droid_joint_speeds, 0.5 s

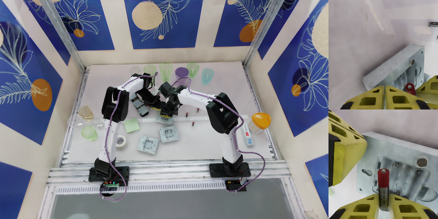R joints 41 118 87 -44 -13 51, 310 18 51, 2 34 -94, -12 -93 -34, 9. L joints -21 136 106 -65 41 13, 364 43 39, -29 -58 -76, -42 -63 65, 0. Camera -203 24 971, 52 -1 -86, -3 -100 -1

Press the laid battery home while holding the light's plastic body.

[0.06, -0.11, -0.18, 0.22, 0.12, 0.16, 1.00, 0.00, 0.00, 0.00, 0.00, 0.00, 0.00, 1.00]
